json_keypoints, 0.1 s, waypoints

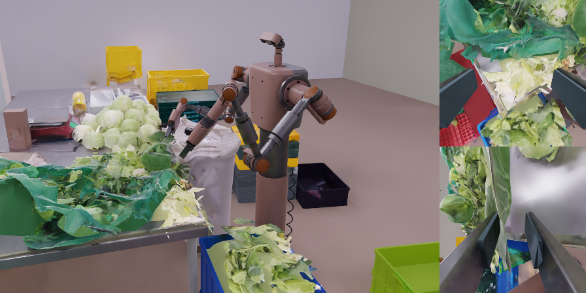R 487 -438 86, 54 63 -55, -10 -61 -79, 26. L 579 366 290, 48 -34 -81, -59 -81 -1, 77. Camera 942 1740 825, -32 -88 -34, -94 34 0
{"right": {"points": [422.3, -514.1, 153.0, 489.8, -424.5, 104.5, 485.1, -452.3, 68.4]}, "left": {"points": [521.7, 406.0, 387.5, 550.4, 326.5, 289.6, 607.0, 404.9, 290.3]}}

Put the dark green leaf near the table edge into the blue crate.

{"right": {"points": [415.8, -456.0, 202.0, 481.6, -366.6, 151.7, 477.4, -393.0, 117.8]}, "left": {"points": [521.1, 405.9, 387.7, 549.8, 326.0, 289.8, 606.8, 405.1, 290.6]}}
